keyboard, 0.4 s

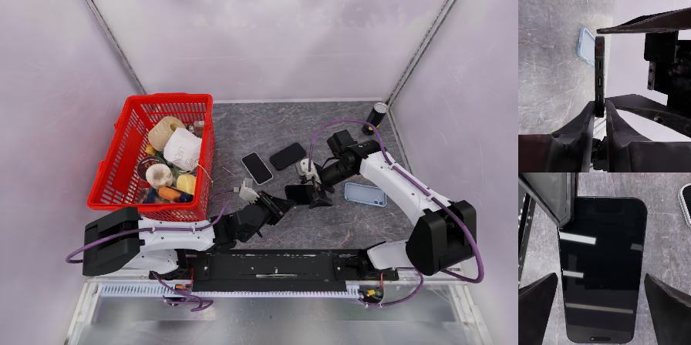R 133 705 318, -74 65 -15, -20 1 98, 83. L 75 692 281, 64 28 72, 32 -94 8, 8. Camera 851, -2 87 49, 100 3 0

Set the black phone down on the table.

R> s1 x4 L> x8
